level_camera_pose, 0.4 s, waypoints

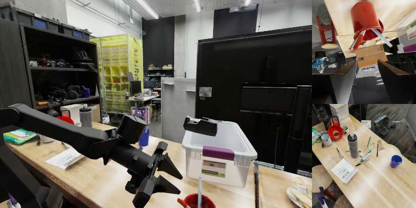R 57 285 357, 88 44 -16, 28 -22 93, 40. Camera 442, 0 19 98, 100 0 0
R514571339588544484528478593040

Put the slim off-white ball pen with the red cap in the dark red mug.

R514570339588544484528478593040
